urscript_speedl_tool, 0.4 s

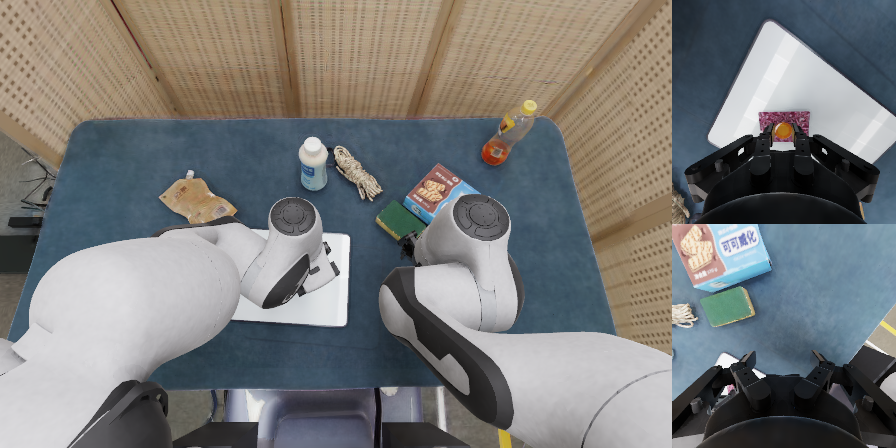R 190 743 172, 0 100 0, 51 1 -86, 85. L -52 845 208, 0 100 -1, -87 -1 -50, 27. Camera 877, 3 93 36, 100 -3 0

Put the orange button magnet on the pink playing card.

speedl(in_tool([0.000, 0.000, 0.000, 0.00, 0.00, 0.00]), a=5) # right
rq_move(0) # right
speedl(in_tool([0.011, 0.004, 0.008, 0.00, 0.00, 0.00]), a=5) # left
rq_move(254) # left
